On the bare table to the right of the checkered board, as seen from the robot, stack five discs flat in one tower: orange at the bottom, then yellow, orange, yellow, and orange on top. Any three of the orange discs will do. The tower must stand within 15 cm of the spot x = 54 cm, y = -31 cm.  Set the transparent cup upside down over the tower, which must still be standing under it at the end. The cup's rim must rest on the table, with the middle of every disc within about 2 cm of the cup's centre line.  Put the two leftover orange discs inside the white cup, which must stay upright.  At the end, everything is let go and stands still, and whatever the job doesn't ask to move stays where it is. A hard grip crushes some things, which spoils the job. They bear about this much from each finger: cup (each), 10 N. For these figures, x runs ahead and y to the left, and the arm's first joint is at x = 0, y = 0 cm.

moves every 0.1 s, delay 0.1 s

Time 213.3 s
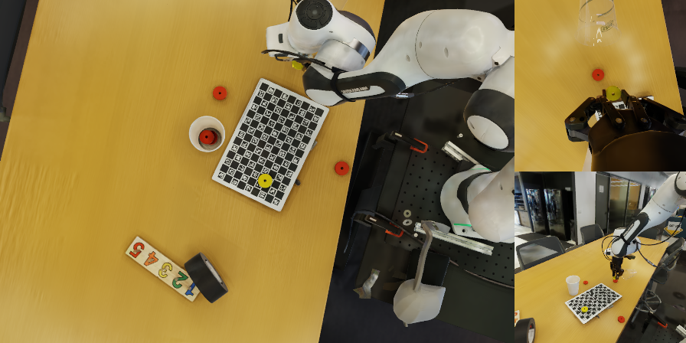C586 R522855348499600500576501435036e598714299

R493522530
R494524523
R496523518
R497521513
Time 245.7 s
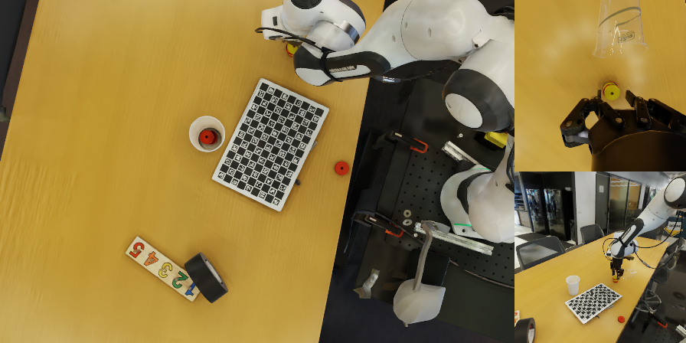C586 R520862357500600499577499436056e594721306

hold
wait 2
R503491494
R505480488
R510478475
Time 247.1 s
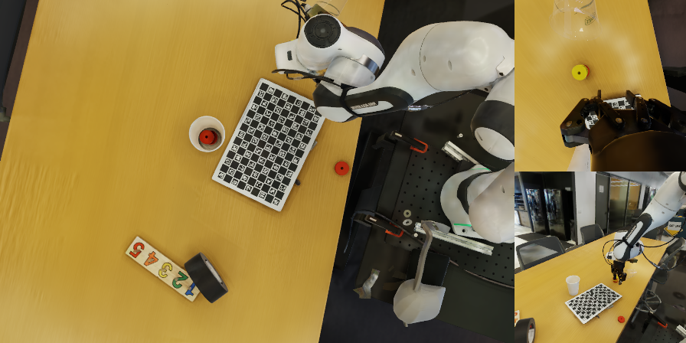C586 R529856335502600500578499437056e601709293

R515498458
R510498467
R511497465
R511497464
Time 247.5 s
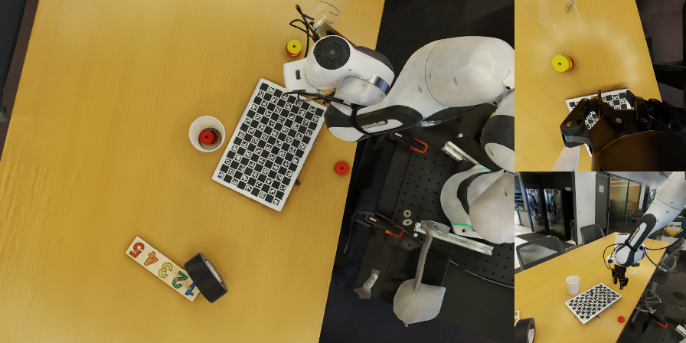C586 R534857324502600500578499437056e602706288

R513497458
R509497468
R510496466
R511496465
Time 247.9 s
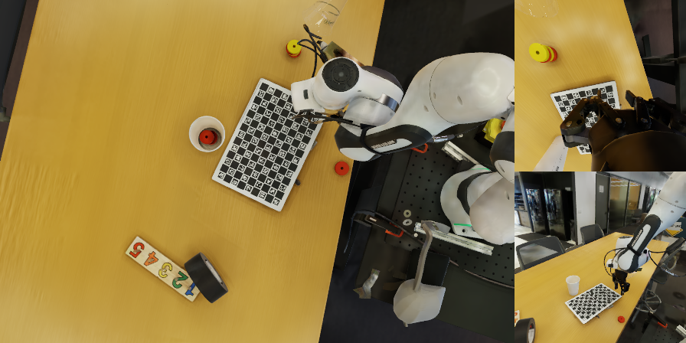C586 R538858314502600499578498437056e604704283

R513497459
R509497468
R509497467
R509497466
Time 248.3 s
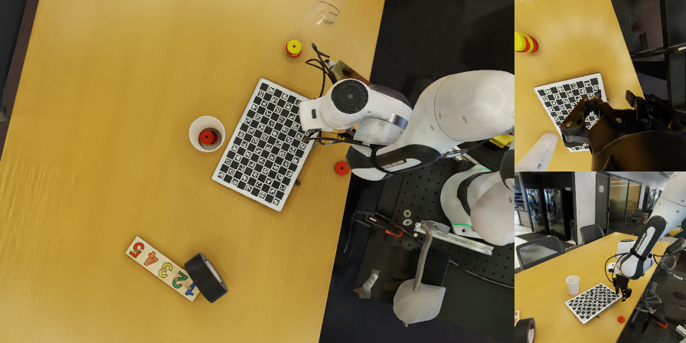C586 R543859302502600499578498437056e606701277

R511499460
R507498469
R508499468
R508500467
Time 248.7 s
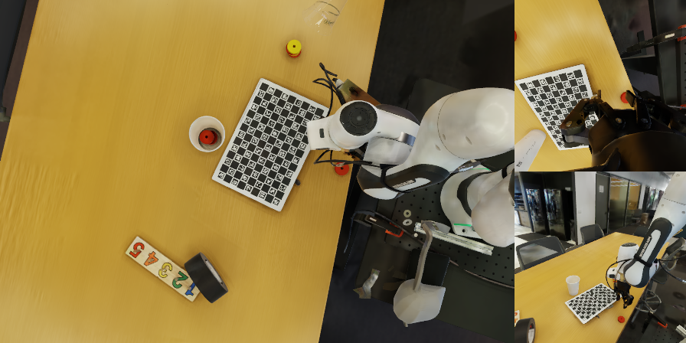C586 R547860292502600499578498437056e607700273

R508502464
R507507467
R504510473
R501512481
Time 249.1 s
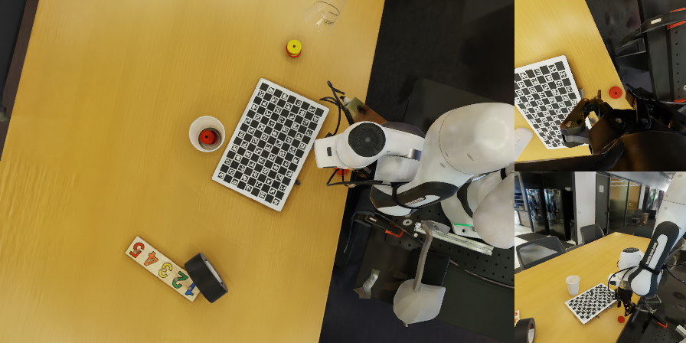C586 R551862282502600500577498437056e607700271

R499512486
R496514491
R493515494
R491515497
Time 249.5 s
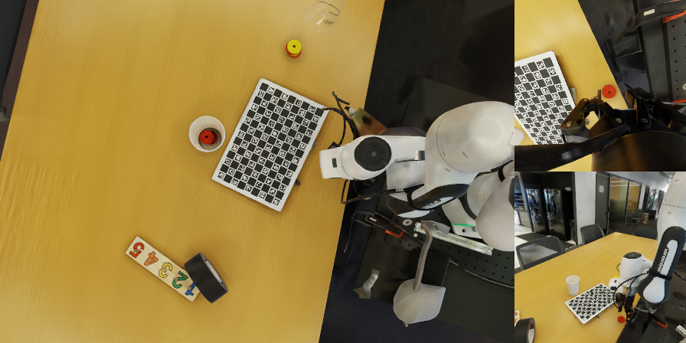C586 R554864278501600501577500437056e605700272

R490515498
R488514499
R488514500
R488512500
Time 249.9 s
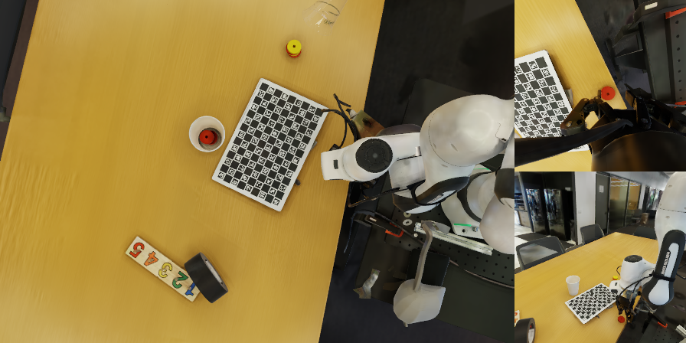C586 R555868278501600501577500436056e601702274

R488510501
R489507501
R489505501
R489504502
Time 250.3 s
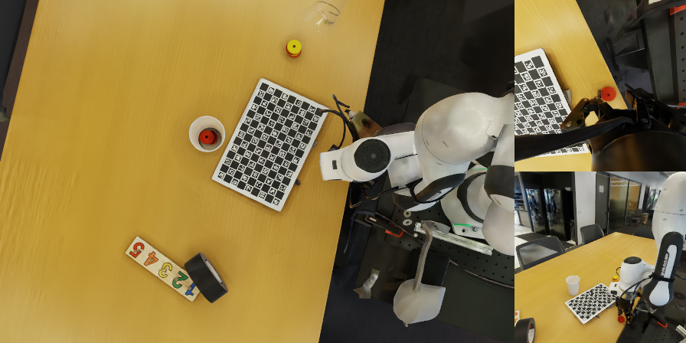C586 R554869277501600501577500436056e599703275

R489504502
R491504501
R494504500
R497503500
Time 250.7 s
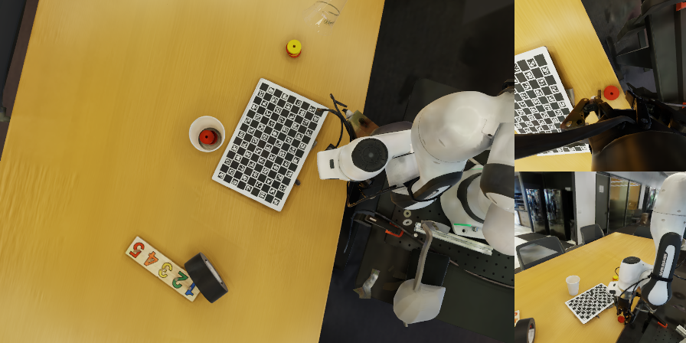C586 R552869278500600501577500436056e598704276

hold
hold
hold
R501498500
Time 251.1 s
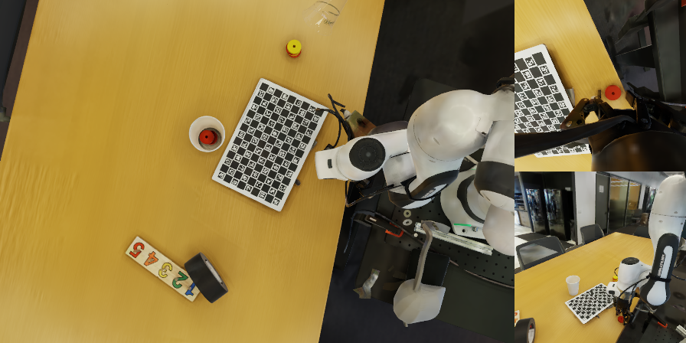C586 R551870278500600500577500436056e596705277

R501498500
R501498500
R501498500
R501498500
R501498500
R501498500
R501498500
R501498500
R501498500
R502498500
R502499500
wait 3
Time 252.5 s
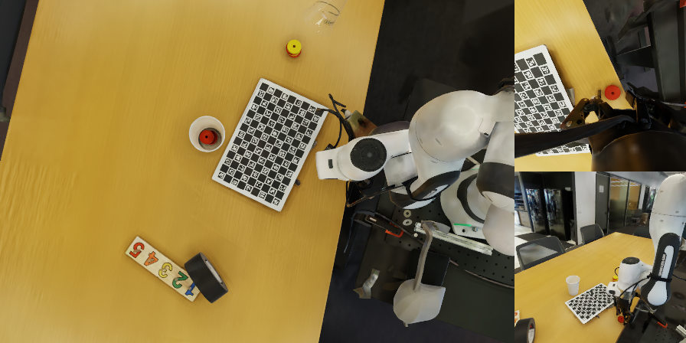C586 R552870278500600500577500436056e597705276

hold
hold
R500500500500500499469
R500500500500500499469
R500500500500500499471
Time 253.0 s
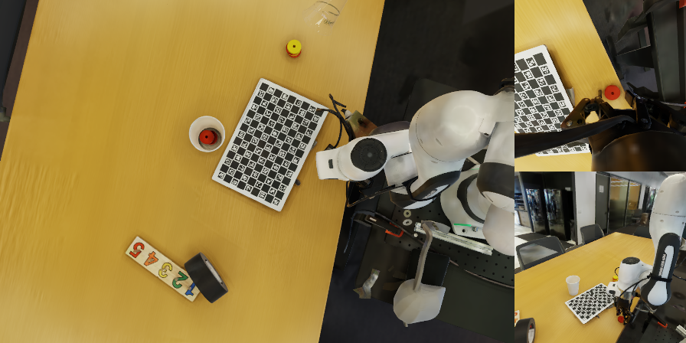C586 R552870278500600500577500436048e597705276

R500500501500500499482
R500501502500501499489
R501501502500501499489
R501501502500500499489
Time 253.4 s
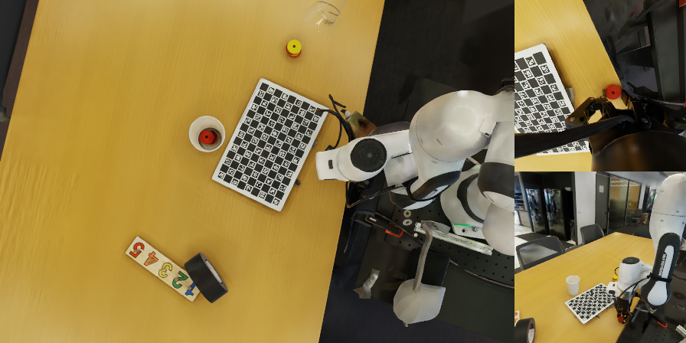C586 R552870277500600500576500436036e597704276

hold
hold
hold
hold
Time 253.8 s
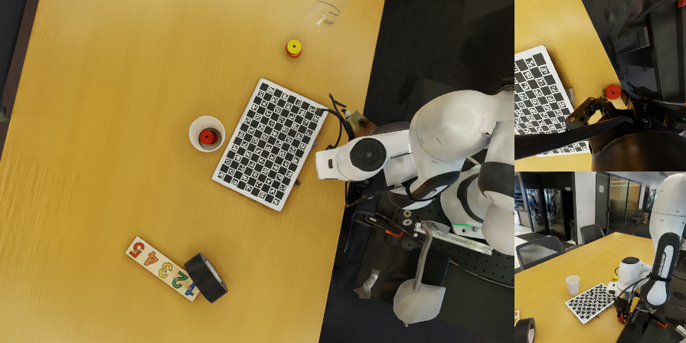C586 R552870278500600500576500435036e597704276

R498488505
R496475509
R491469521
R489467533
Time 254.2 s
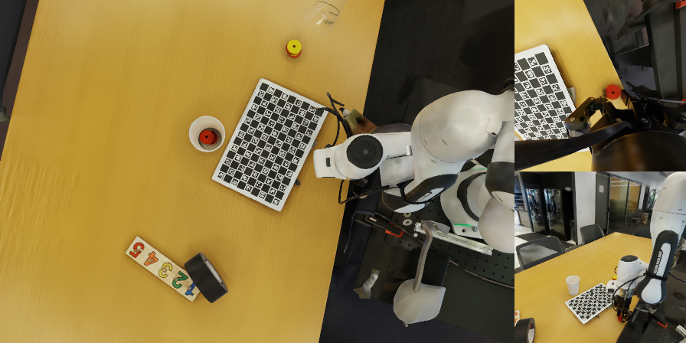C586 R550867278502600498576498435036e600703276

R490470540
R487476543
R483481544
R480485544
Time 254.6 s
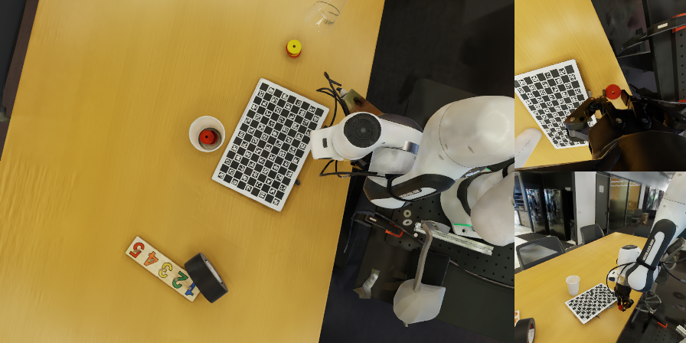C586 R548859289501600500576499435036e608700272

R483490532
R482493534
R481495536
R478496542
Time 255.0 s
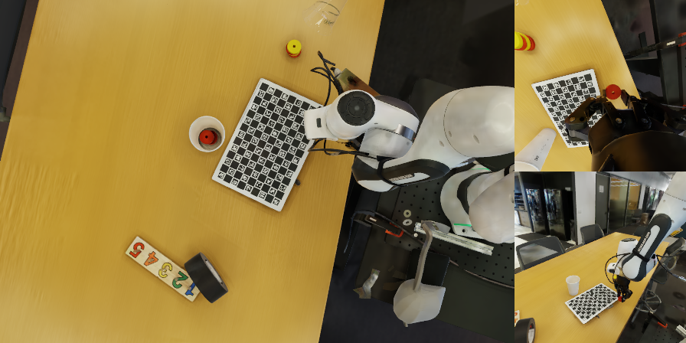C586 R544855300501600501577500436036e609699273

R481499534
R480501536
R480502539
R478501545
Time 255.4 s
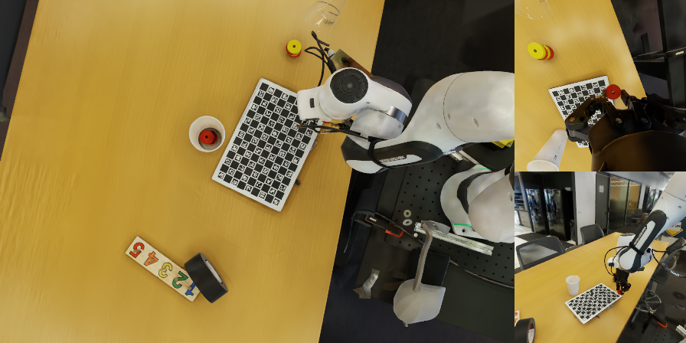C586 R540853310501600501576500435036e608700277

R481503537
R481503539
R480503540
R478502546
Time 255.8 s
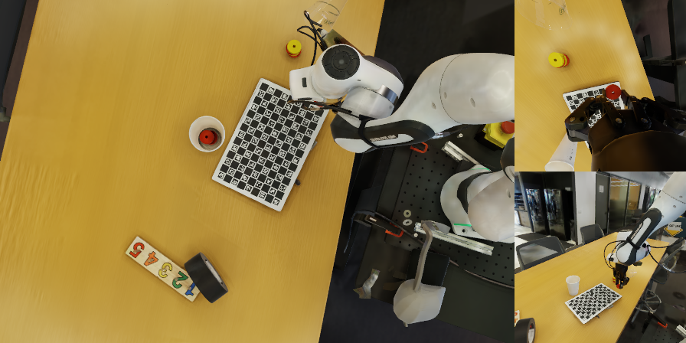C586 R535851321500600500576500435036e607702282

R482503538
R481505540
R481506542
R479505547
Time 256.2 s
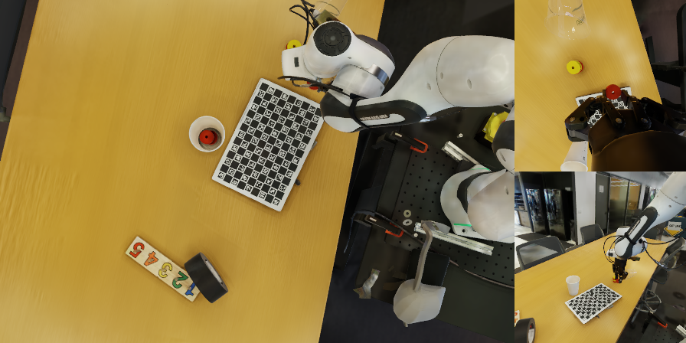C586 R531849331500600500576500435036e605705287

R483507539
R482509541
R481511543
R480511546
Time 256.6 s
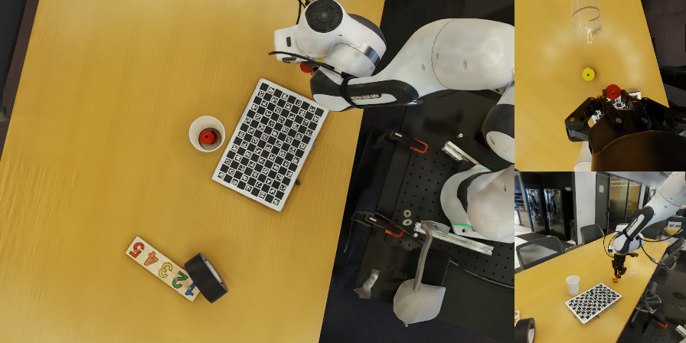C586 R527848342500600500576500435036e603708292

R484511537
R486518532
R488523527
R490525525
